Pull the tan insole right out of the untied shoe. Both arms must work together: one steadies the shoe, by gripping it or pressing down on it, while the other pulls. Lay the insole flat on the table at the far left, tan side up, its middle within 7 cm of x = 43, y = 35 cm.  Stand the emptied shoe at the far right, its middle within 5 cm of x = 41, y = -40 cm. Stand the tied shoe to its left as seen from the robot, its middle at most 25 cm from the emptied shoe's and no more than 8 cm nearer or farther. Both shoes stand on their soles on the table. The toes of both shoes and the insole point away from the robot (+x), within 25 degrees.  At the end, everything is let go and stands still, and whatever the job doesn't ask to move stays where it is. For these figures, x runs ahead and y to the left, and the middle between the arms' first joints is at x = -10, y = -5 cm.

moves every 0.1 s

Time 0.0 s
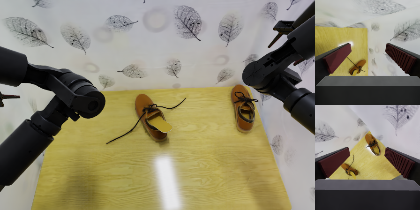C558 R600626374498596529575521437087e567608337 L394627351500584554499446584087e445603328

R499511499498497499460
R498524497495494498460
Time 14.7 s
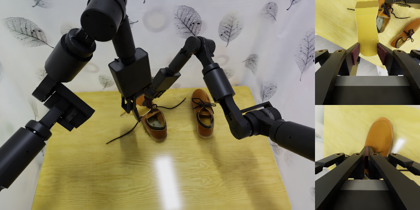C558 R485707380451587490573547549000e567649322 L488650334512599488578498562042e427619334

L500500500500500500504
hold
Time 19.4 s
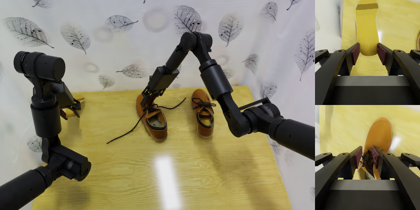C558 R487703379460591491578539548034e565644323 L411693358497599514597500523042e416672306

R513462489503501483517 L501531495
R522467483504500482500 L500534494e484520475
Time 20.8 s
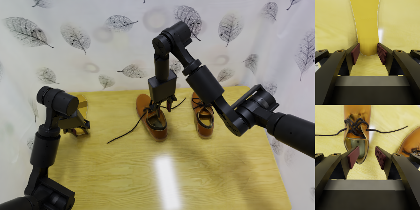C558 R506697364504600500588497547043e561640322 L413723354497599513598500522041e403685284

hold
hold
R500507500 L500501500500500500523
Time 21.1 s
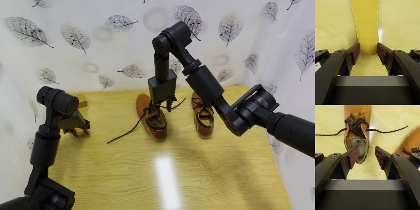C558 R506697364504600500588497548043e561640322 L413723354497599513598500522043e403685284

R501514501 L500501500500500500523
R502517501 L500499500500500500518
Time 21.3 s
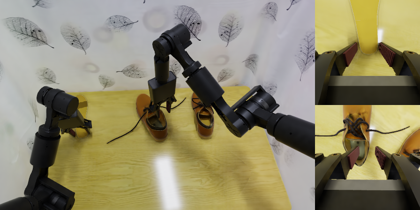C558 R506700364504600500588497547043e562642322 L412723354497599513598500522061e402685284

R502516501 L500498500500500500505e483499504
R501516501499499500500e506502502 L501486500e483495512
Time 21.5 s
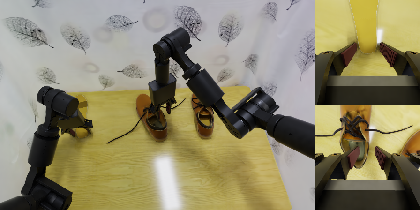C558 R506703364504600500588497548043e563643322 L413722353497599513597500522062e400685285

R501516501e506502503 L498476500
R502516501 L503460501
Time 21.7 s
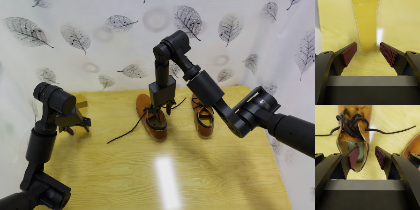C558 R506707365504600499587497549043e564644322 L413716353497599513598501522062e399683290

R502516500 L507449501
R501516500 L508456503
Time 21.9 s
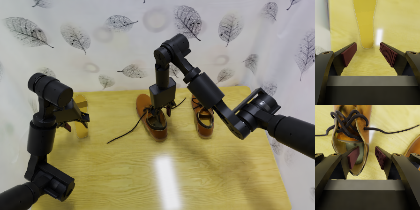C558 R507710365504600499587497548043e564645322 L414706353496599513598501522062e402679297

R501515499 L507467503e503484526
R501508499 L504483501e497491514
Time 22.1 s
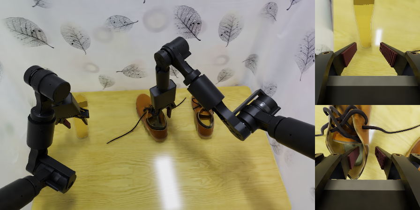C558 R507713365504600499588497548043e565646321 L415700353497599513597500522062e403676301

R501503499 L500494502
hold
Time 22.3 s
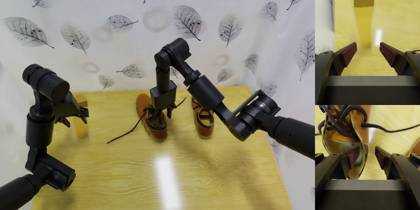C558 R507713365504600499588497548043e565647321 L415699354497599513598500522062e403676302

Re502497503
R499500500500500500460
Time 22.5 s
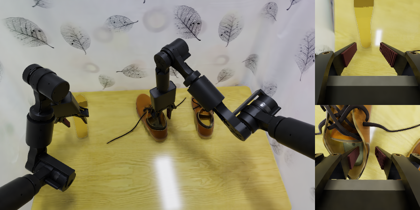C558 R507713364504600499587497548037e565646322 L415699354497599513598500522062e403676302

R500500501500500500460
R500500500500500500470
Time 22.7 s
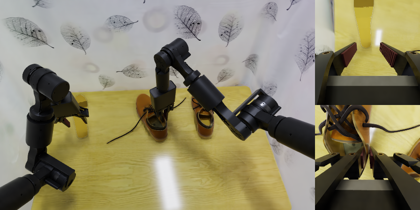C558 R507713365504600499587497548009e566646322 L415699354497599513598500522062e403676302

R500500500500500500490
R500500500500500500493
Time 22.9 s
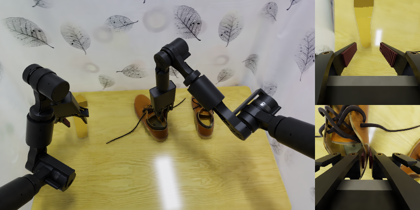C558 R507713365503600499588497548008e566646322 L415699354497599513598500522062e403676302

R500500500500500500493
R500500500500500500493
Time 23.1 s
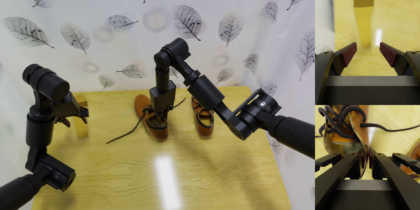C558 R507713365503600499588497548008e566646322 L415699354497599513598500522062e403676302

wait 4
R500496501e498499500
R503484505502501499493e495498498
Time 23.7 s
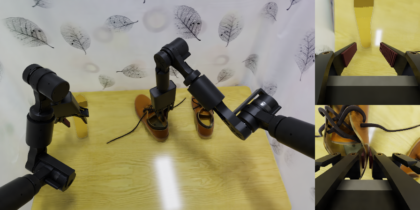C558 R508712366505600500588496548008e565646322 L415699354497599513598500522062e403676302

R508469508504502499493e492498496
R512456510505503500493e489498495
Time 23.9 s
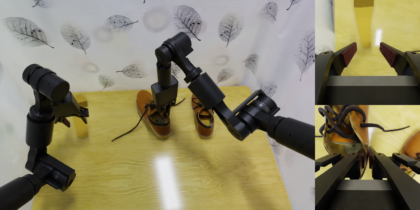C558 R510705367506600503588494547008e563645321 L415699354497599513598500522062e403676302

R520449510504507500493e486497494
R528447505503511501493e485496493
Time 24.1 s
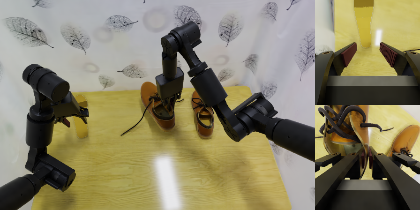C558 R516694369506600505591492542008e560644320 L415699354497599513598500522062e403676302

R535448498502514501493e485497492
R540454489499517502493e485496492
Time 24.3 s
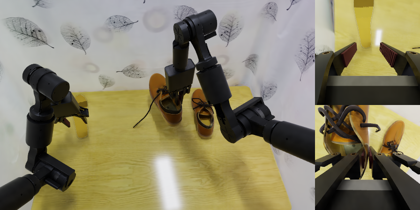C558 R524683369506600505594492532008e557644318 L415699354497599513598500522062e403676302

R539462480496518503493e486496493
R534471474494518504493e488496494
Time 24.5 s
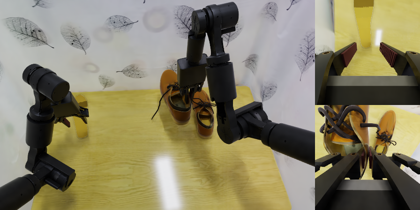C558 R533676364505600501598495520008e555643316 L415699354497599513598500522062e403676302

R526479472494517505493e490497494
R518486476494514504493e492497495
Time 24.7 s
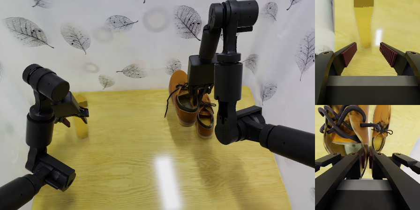C558 R538672359502600496600499508008e553642315 L415699354497599513598500522062e403676302

R510492485496508503493e495498498
R503496494499503501493e498499499
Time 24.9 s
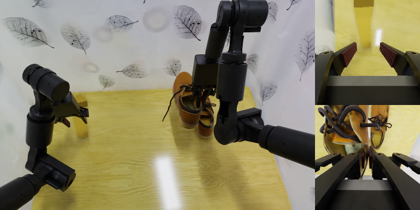C558 R540671356500600493600500504008e552642315 L415699354497599513598500522062e403676302

hold
hold
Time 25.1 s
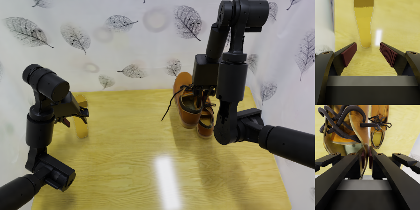C558 R540671356500600493600500503008e552642315 L415699354497599513598500522062e403676302

hold
hold
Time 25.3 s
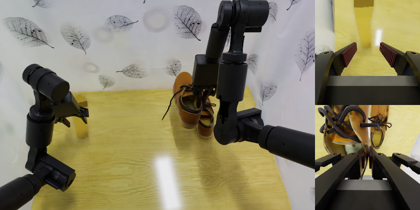C558 R540671356500600493600500504008e552642315 L415699354497599513598500522062e403676302

hold
hold
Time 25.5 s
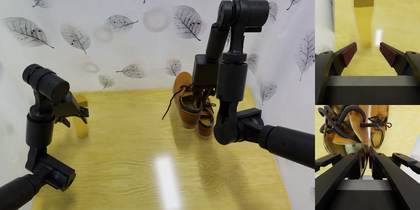C558 R540671356500600493600500504008e552642315 L415699354497599513598500522062e403676302

hold
R512500501
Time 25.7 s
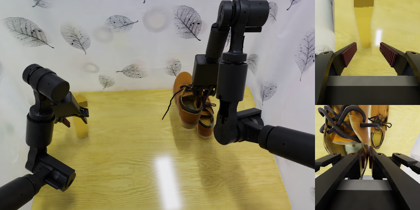C558 R541670356500600493600500504008e553642315 L415699354497599513598500522062e403676302

R524501503
R540501506501503499493
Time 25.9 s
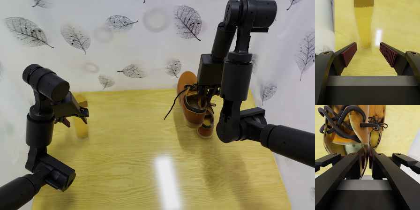C558 R546670357500600494600500504008e556644317 L415699354497599513598500522062e403676302

R551501506501503499493
R558502507501503499493
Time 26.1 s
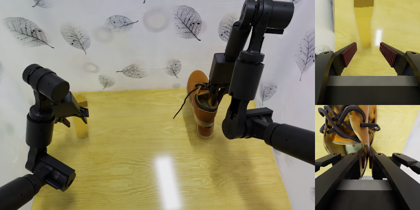C558 R558671358501600494600499504008e561646321 L415699354497599513598500522062e403676302

R561502508501504499493
R561501507502505499493
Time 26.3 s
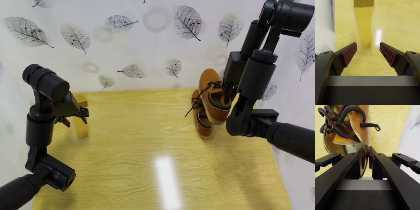C558 R571671361501600495600499502008e565647323 L415699354497599513598500522062e403676302

R561501507502505498493
R561504507501504498493
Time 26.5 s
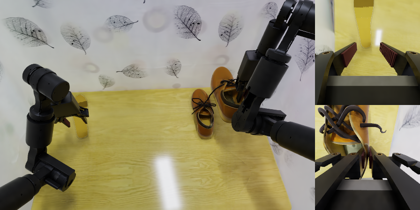C558 R583671362503600496600497500008e571648326 L415699354497599513598500522062e403676302

R561507507501504499493e524504511
R545524505501503499493e505511496
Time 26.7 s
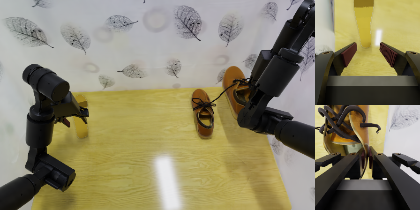C558 R595674364503600497600497498008e575650327 L415699354497599513598500522062e403676302

R527540502
R511549499
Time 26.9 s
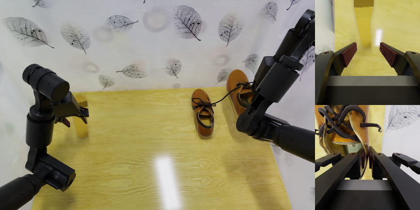C558 R599683365504600498600496497008e574654324 L415699354497599513598500522062e403676302

R502552498e485524473
R499552498e488523472
